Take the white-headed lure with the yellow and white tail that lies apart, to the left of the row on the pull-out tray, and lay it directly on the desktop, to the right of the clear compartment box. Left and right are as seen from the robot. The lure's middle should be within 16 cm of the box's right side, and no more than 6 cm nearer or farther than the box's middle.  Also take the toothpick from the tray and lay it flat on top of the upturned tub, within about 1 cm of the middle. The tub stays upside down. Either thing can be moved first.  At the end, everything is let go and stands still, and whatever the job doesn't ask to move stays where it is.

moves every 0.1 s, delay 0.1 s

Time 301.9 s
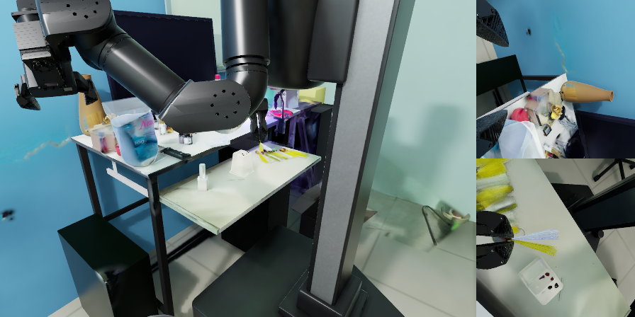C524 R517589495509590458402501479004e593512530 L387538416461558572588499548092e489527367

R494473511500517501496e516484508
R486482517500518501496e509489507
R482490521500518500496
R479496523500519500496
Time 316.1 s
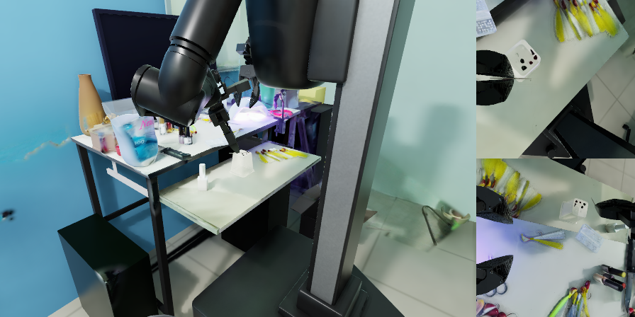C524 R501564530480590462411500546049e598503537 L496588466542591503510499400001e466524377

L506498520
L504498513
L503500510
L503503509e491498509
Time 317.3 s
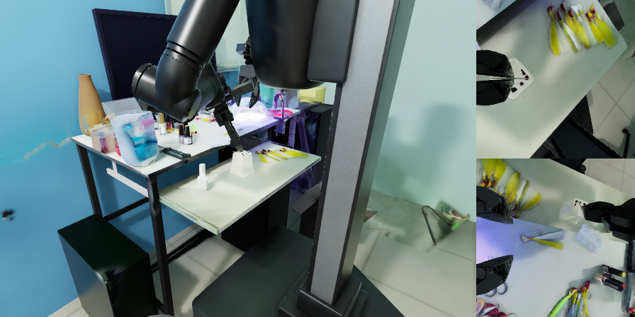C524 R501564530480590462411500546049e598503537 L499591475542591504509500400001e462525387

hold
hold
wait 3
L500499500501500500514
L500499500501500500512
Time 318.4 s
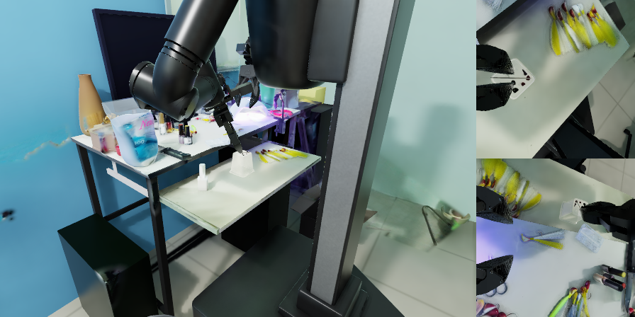C524 R501564530480590462411500546049e598503537 L498592475542591504509500400011e461524387

hold
L501490500
L501481500
L494472496501500500506
L487467490500500501506
L481470486500500501518e477484487
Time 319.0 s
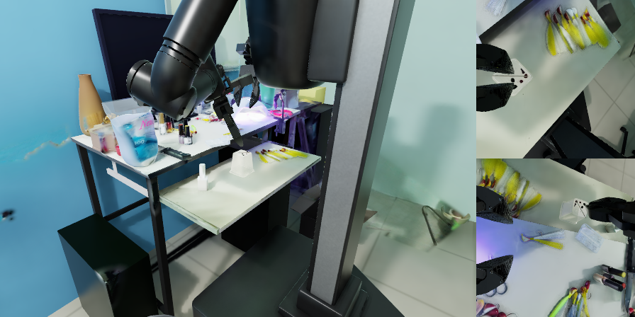C524 R501564530480590462411500546049e598503537 L498583473542591504509500400014e459523386

L481474485501500500515e475480484
L480481485500500502519
L484483487500500501513
L491491493500499500508
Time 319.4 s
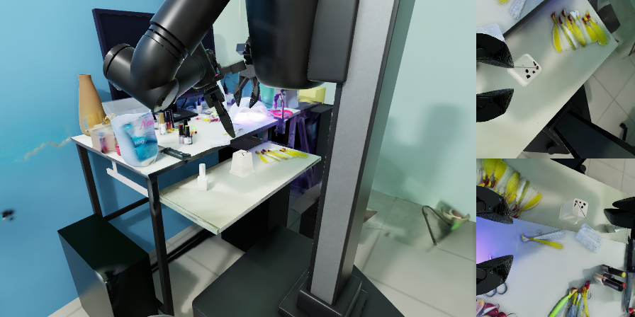C524 R501564530480590462411500546049e598503537 L491573467542591504509500400034e452517381

L495498498e493493497
Le494495500
hold
hold
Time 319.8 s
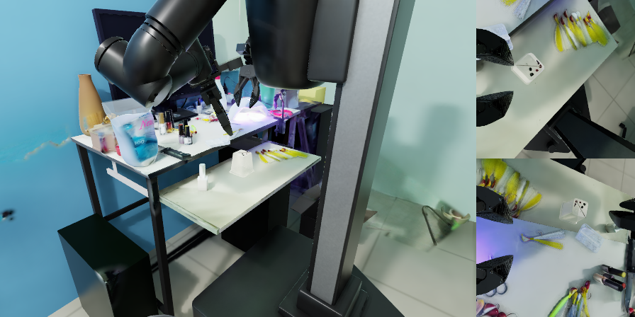C524 R501564530480590462411500546049e598503537 L490571466542591504510500400039e450515379

hold
hold
hold
hold
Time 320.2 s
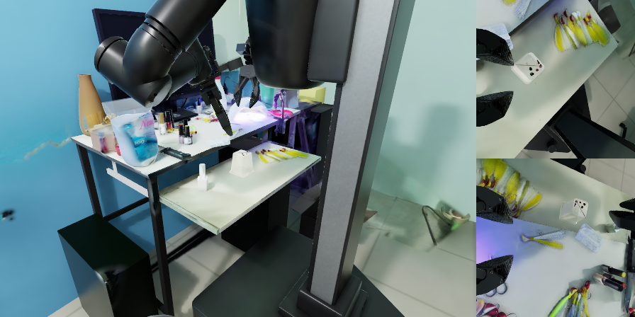C524 R501564530480590462411500546049e598503537 L490572466542591504510500400039e450515379

hold
hold
hold
hold
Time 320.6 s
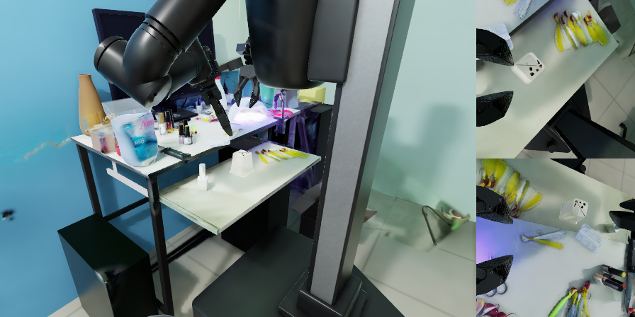C524 R501564530480590462411500546049e598503537 L490572466542591504510500400039e449515379

hold
hold
hold
hold
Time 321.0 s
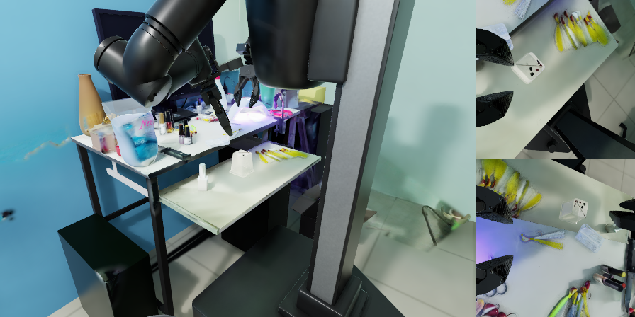C524 R501564530480590462411500546049e598503537 L490572466542591504510500400039e449515379

done
